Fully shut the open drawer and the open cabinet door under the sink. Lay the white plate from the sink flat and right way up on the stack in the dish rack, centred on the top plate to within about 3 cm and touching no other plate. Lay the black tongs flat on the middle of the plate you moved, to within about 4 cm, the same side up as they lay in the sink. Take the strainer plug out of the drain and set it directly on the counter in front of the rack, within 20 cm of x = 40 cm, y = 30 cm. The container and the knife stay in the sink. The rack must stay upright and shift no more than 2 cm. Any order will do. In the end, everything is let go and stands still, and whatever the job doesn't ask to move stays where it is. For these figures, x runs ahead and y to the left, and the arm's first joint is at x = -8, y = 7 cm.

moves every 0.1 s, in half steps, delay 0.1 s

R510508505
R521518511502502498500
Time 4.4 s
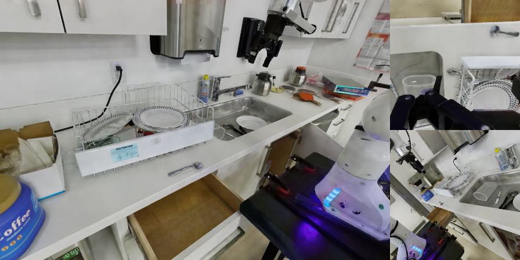C530 R563535436479597492420478444089e654465348

R550542527504506496489
R579564545508510493489
R608588561511514491480
R629602568513516491489
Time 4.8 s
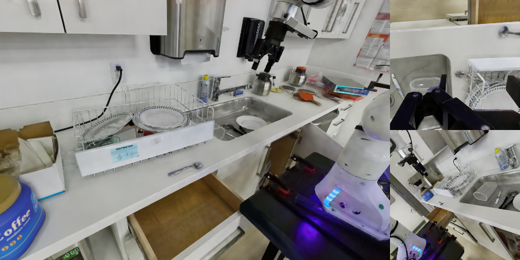C530 R570542440481598493418481447078e654465347

R639610567513516491479
R641610565513516491489
R641610565515514491479
R639610565515514489488
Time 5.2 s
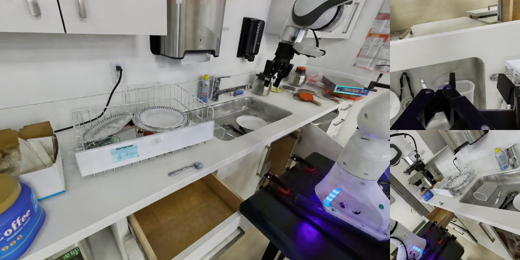C530 R589558451486599500412488455057e653465347

R637612567513514489478
R637614569513514487487
R639614573511514487478
R639614573511514487485
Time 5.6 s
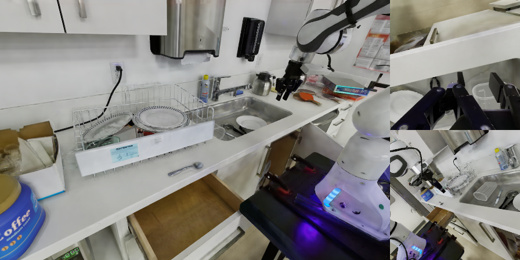C530 R610575460492599508407496463037e649464350

R643612575511514487478
R647608575511514487484
R651604574509512489481
R655600574509512489489
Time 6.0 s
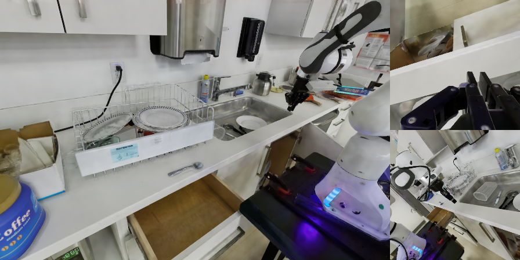C530 R631591470498599514404502471012e644462364

R661594576509512489489
R666588579509512489500
R670584579509510489500
R676580581509510489500
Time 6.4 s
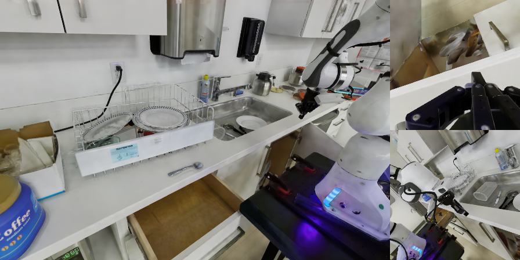C530 R653605479502598519402506479001e641464383

R679576578507510491500
R678572579508508493500
R679568578508508495500
R679562578510508497500
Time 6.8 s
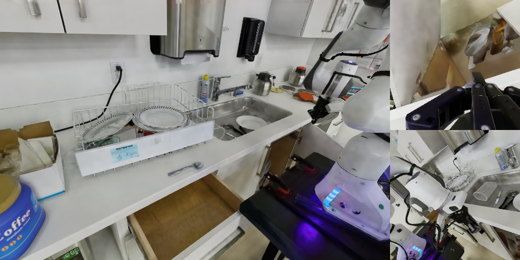C530 R679615487506597523401510486001e642471403

R679560578510508497500
R679558578512508499500
R678560579512508499500
R676560579512506501500
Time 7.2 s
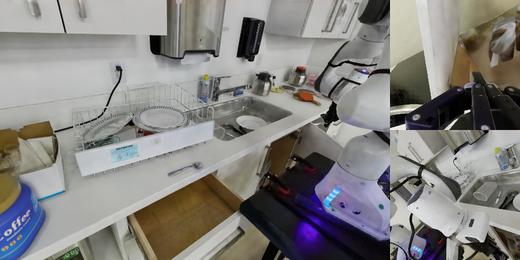C530 R706623496509596526401512492001e654481415

R669570577512506501500
R665580577512506501500
R624600564510504503500
R584616553508502503500
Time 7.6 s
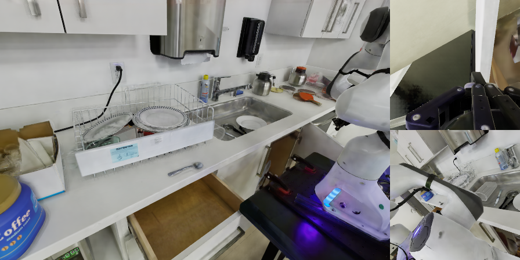C530 R731632503511595530401513497001e668494422

R543620541506500502500
R520612535
R514584529
R514558525
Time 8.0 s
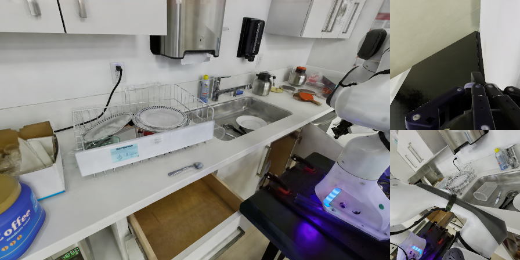C530 R737649506510595530401511497001e677508427

R517528521
R517508517
R511502511
R511500509
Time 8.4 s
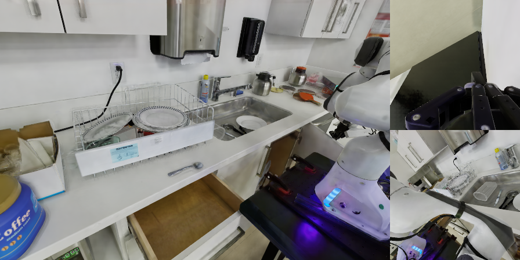C530 R738654507510595531401511498001e679514429

R509498509
R511498509
R509498507
R506500504
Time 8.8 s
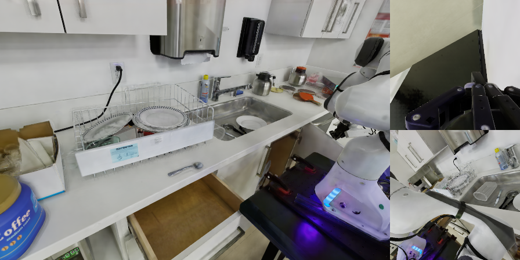C530 R738654508510594532401512498001e679514429

R504502502
hold
hold
hold
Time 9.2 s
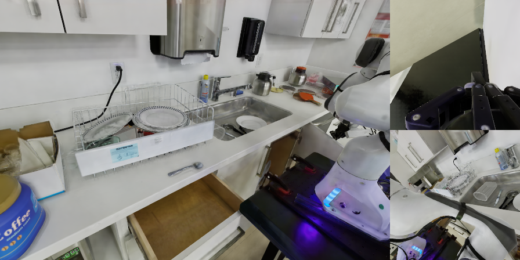C530 R739654509510594533401512498001e680515429

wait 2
R490498499
R482500497
R463500492500500502500
R449500487498500504500
R439500482498498506500
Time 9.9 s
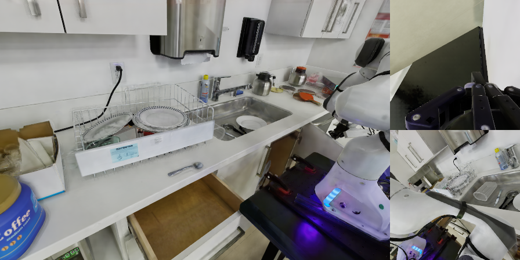C530 R738654510511594534401512498000e679515429

R424502477499496508500
R408506474499492514500
R398510471499490518500
R384518472500488524500
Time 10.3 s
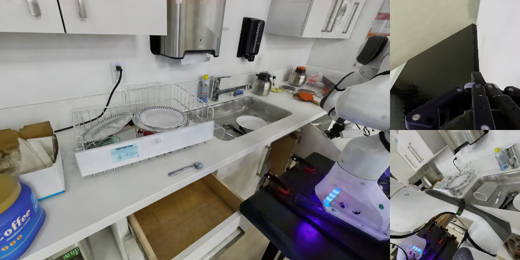C530 R730655510508593535400509497000e680514428

R376526472500484528500
R370532478500482530500
R367534487502482532500
R370538500502482534500
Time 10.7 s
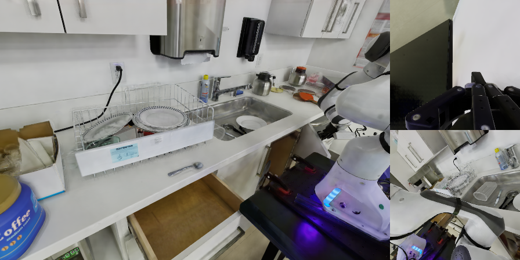C530 R715658510495592538400498491000e684513425

R370542510502482534500
R375544522502482532500
R382544534504482532500
R395542545504484530500
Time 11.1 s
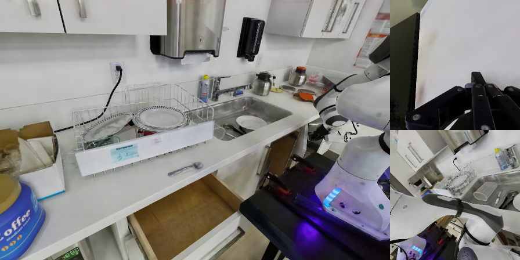C530 R697663513478589539403483483000e687517424

R407540550504484528500
R427536547504486524500
R435532546503486520500
R446530540501488516500
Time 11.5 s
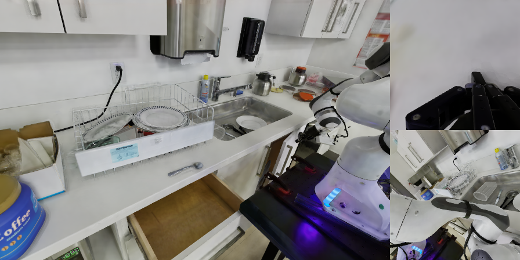C530 R685667519464584540407471477000e688524426

R452528535501488512500
R462522527499490510500
R471518518499492508500
R478514507496492504500
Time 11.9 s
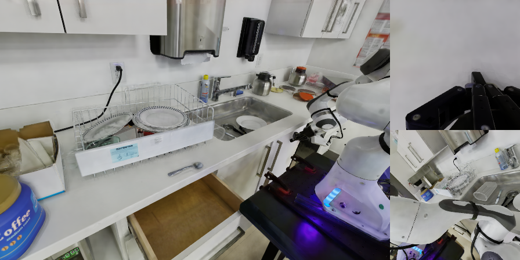C530 R680670525458581541410467474000e688529427

R480508503496492504500
R480506501496492504500
R480504501496494504500
R480504501496494502500
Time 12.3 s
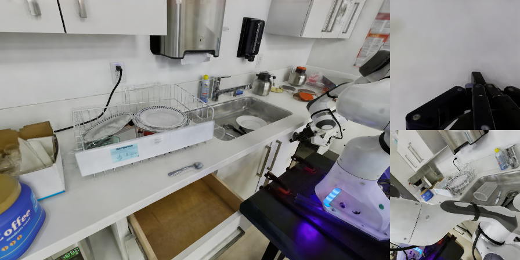C530 R680671525457581541410466473000e688531428

R480504501496494502500
R480504501496494502500
R480504501496494504500
R480504501496496504500
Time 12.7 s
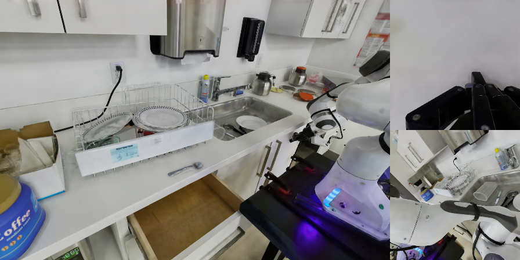C530 R680671525457581540410466472000e688531428

R478504501496496504500
R480504501496496502500
R480504501496496502500
R484498495496496502500
R487492489496496502500
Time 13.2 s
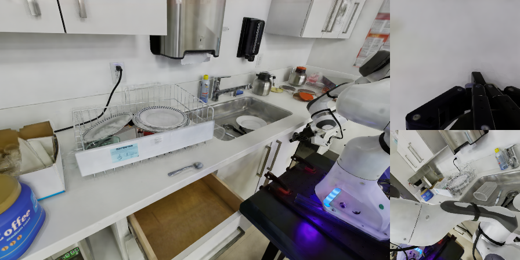C530 R680671525457581540410466472000e688531428

R498472470496498504500
R511452451496498504500
R525426426
R538406401
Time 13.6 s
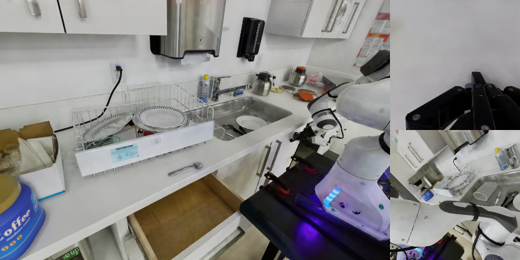C530 R680669524456580540410466472000e689529426

R537386389496496496500
R529374386495494490500
R499350396494492476500
R476330407494490466500
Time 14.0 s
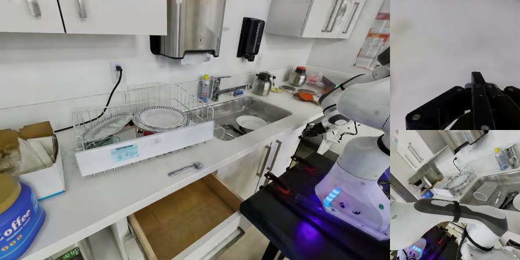C530 R688656516458581541410467471000e691515419

R451318425493490452500
R437314432492490442500
R418330445492488434500
R407342456494484432500
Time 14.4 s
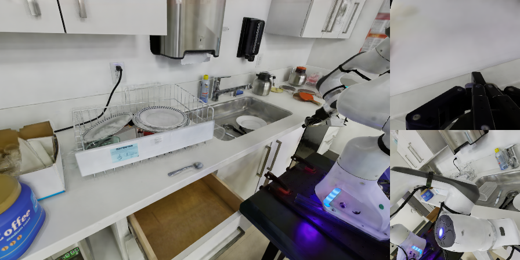C530 R681632513472587539408486464000e678493414

R417386463494482440514
R432420470495484450500
R450452475495486460505
R463470480496488464500
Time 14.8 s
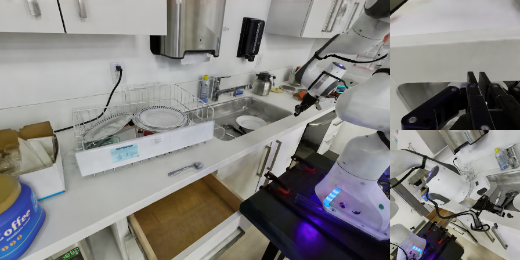C530 R664615514493593536413511452013e652478412

R446486498498480464500
R454490499498484472506
R431498515500478468508
R454500509500484476506
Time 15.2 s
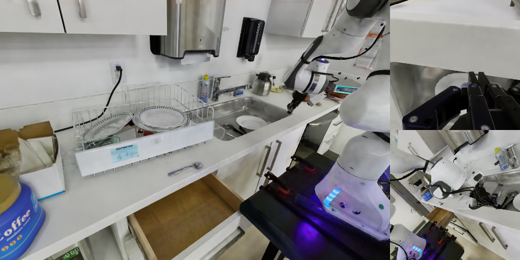C530 R654613516504594534423524441012e638477413

R434510526500476468507
R411518544498468462506
R388524561497460454512
R372532572495458452507
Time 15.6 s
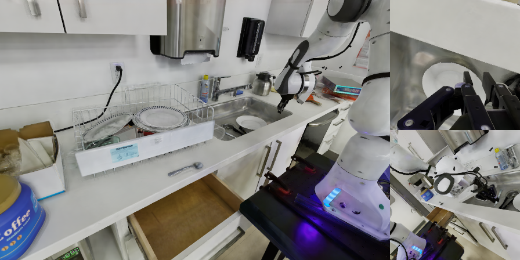C530 R640614520513593534439535429022e623480415

R383548576495464456511
R403560580497474460507
R435578578500488472500
R459590577501498480500
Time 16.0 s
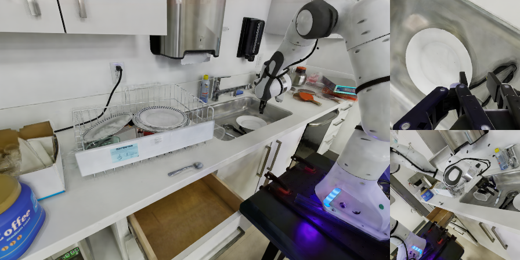C530 R616621529523590536463542417033e604490418

R478590570501506486500
R484586563501510492500
R491566551502510496500
R496548538502510500500
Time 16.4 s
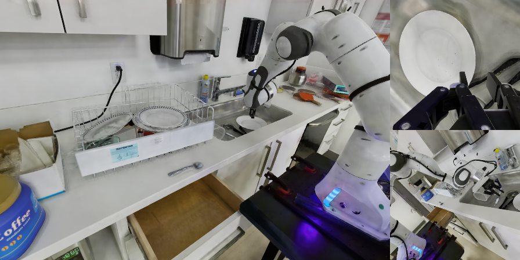C530 R608634537529588536468545416033e595505424

R508526526500510502500
R515510517500510504500
R517500509500510504500
R518496505500510504500
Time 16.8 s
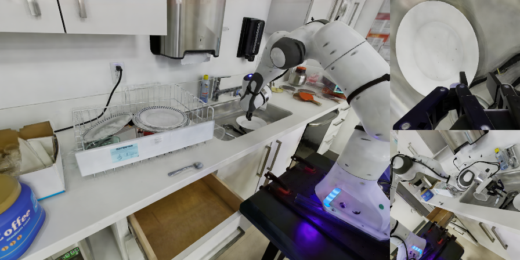C530 R606639541530588537469546417033e594511427

R516498501500510504500
R518498499498510504500
R516500499498508502500
R510498499498506502500
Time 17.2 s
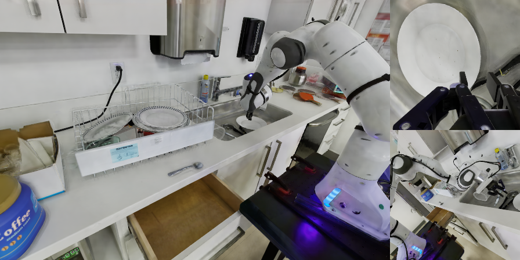C530 R608639542531588536466546418033e594512428

R502498498
R498498496
R496498496
R498498496
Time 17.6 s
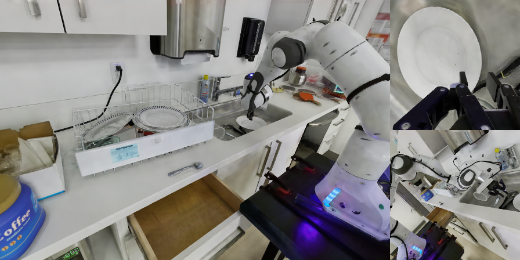C530 R608639542531588535464545418033e595512428

R500496498
R500496498
R500496498
R500496498
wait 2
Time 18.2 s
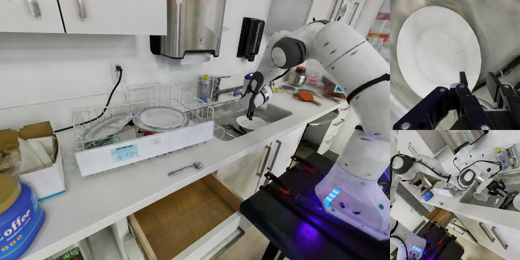C530 R608638542531588535464545418033e595511428

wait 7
R502514500
R500528504502500500500
R501554512504498498500
R501580520506500498500
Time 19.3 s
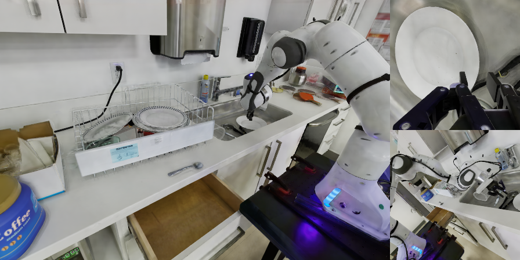C530 R608639541531589534464544418033e595512428

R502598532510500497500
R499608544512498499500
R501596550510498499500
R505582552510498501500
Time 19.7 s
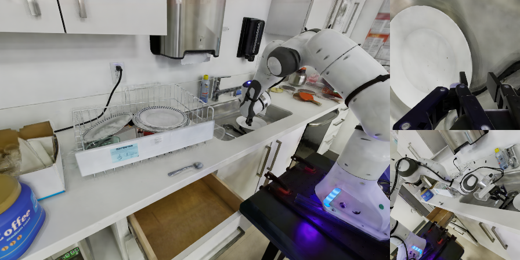C530 R609650541533588534465545418033e593520431

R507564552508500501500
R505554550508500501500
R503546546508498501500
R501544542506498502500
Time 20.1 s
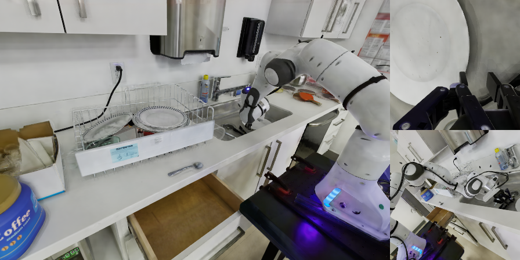C530 R611659544533587535465546419033e594528434

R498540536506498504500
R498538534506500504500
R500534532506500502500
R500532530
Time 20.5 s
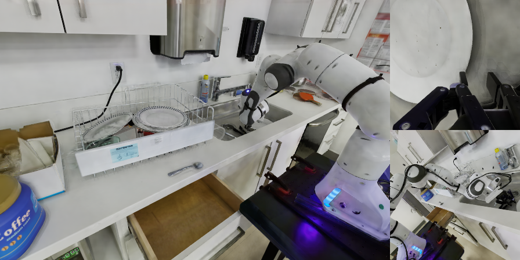C530 R611662547533587536465547419033e596533435

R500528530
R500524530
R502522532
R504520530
